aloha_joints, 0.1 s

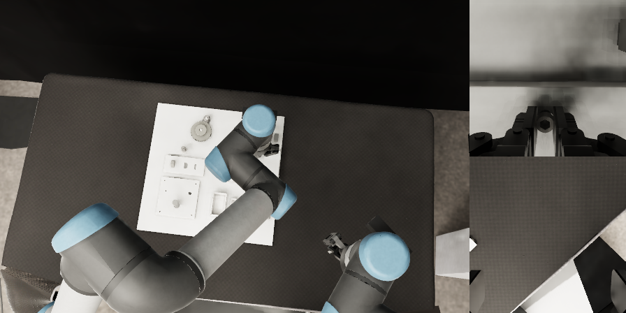R joints -205 -117 116 -89 -91 17, 323 -254 316, -2 -1 -100, -67 -75 2, 85. L joints -216 -54 90 -126 -90 -36, 620 -27 44, 0 1 -100, 1 -100 -1, 12. Camera 246 -26 1381, 26 4 -97, 13 -99 0
[-3.763, -0.936, 1.577, -2.205, -1.568, -0.633, 0.14, -3.571, -2.046, 2.032, -1.549, -1.588, 0.303, 1.00]

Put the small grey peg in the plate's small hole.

[-3.763, -0.944, 1.571, -2.193, -1.567, -0.633, 0.00, -3.571, -2.046, 2.032, -1.549, -1.588, 0.303, 1.00]
